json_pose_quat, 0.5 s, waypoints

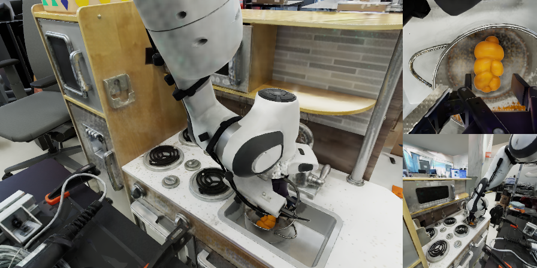R 641 -132 45, 9 0 -100, 9 100 0, 53. Camera 209 -314 572, 62 58 -53, 66 -75 -5
{"arm": {"position": [0.641, -0.132, 0.045], "rotation": [0.045, 0.044, 0.998, 0.000], "gripper": 0.053}}

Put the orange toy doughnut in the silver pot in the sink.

{"arm": {"position": [0.615, -0.132, 0.162], "rotation": [0.040, 0.044, 0.998, 0.000], "gripper": 0.088}}
